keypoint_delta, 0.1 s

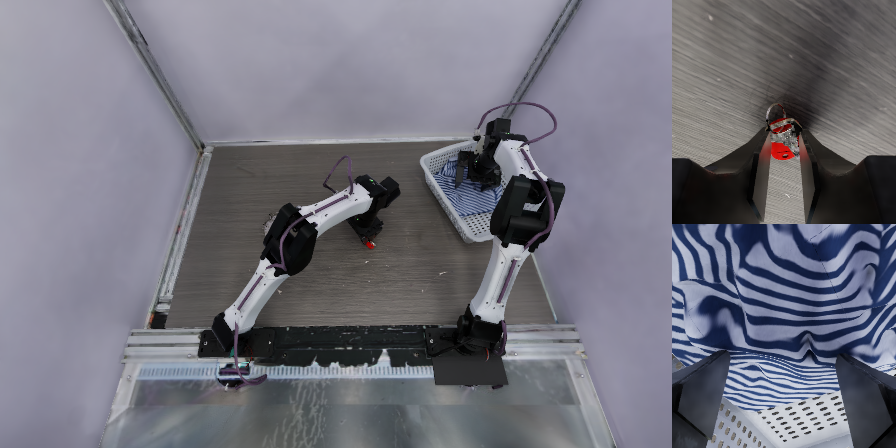R 426 797 595, 6 93 35, 99 0 -17, 80. L 75 839 423, -10 99 14, 82 0 57, 22. Camera 856, -2 87 49, 100 3 0

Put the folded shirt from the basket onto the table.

R500503500504500498495500500 L500501500482499488518499512
